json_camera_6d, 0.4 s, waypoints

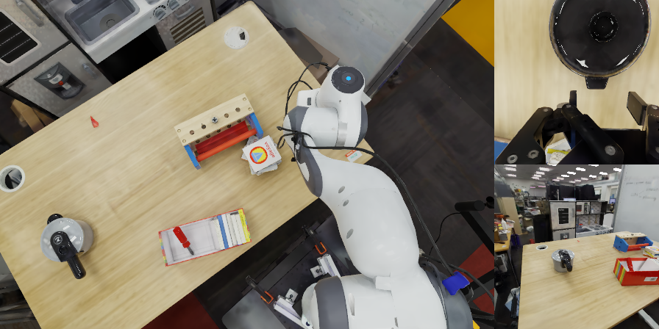R 226 -129 988, 5 15 99, 64 76 -14, 59. Camera 1044, 0 -19 -98
{"arm": {"position": [0.226, -0.129, 0.988], "rotation": [0.768, -0.637, 0.062, 0.638, 0.756, -0.145], "gripper": 0.059}}

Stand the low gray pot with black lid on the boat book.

{"arm": {"position": [0.227, -0.125, 1.034], "rotation": [0.768, -0.637, 0.069, 0.639, 0.755, -0.144], "gripper": 0.058}}
